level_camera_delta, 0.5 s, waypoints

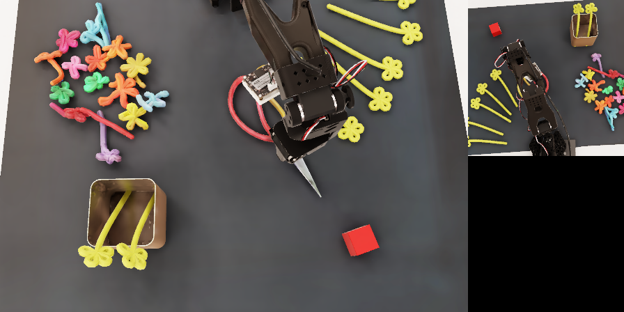R 76 546 140, 1 100 -2, 85 1 52, 16. Camera 561, 0 97 24, 100 0 0

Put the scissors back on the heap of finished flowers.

R504485502507498502515
